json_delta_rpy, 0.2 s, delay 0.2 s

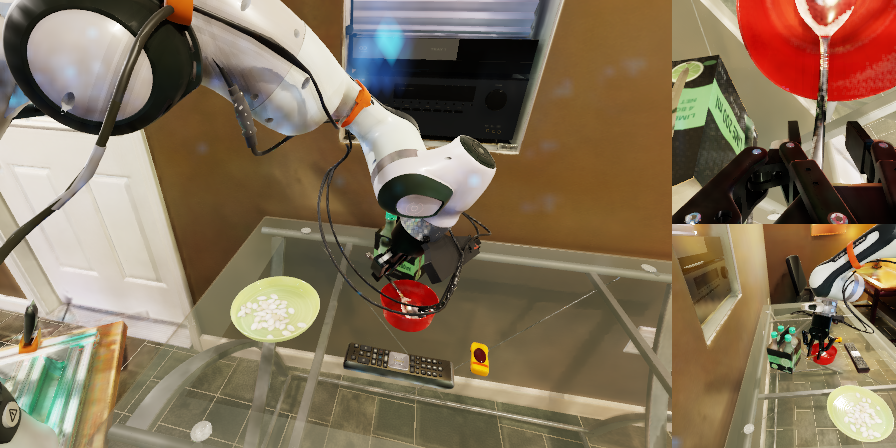R 664 130 71, -16 39 -91, -94 -33 2, 39. Camera 338 -379 544, 33 80 -51, 93 -38 1

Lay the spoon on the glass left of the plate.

{"arm": {"position": {"x": 0.4, "y": 0.1, "z": -0.1}, "rotation": {"roll": -0.1, "pitch": -0.1, "yaw": 0.0}, "grip": 0.46}}
